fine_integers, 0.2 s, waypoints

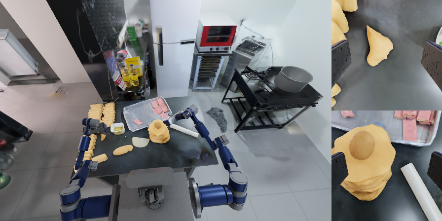R 585 -113 224, 48 32 -82, 55 -83 0, 86. L 592 500 89, 27 6 -96, 24 -97 1, 76. Camera -65 -45 1167, 62 -4 -78, -8 -100 -1
58485,-11271,22415,-27195,-8186,-8610,8600,59174,49968,8943,-30665,-3676,-4263,7576

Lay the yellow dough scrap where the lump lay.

58256,-11067,21997,-27148,-8249,-8706,8600,59206,50377,8348,-30669,-3686,-4106,7615
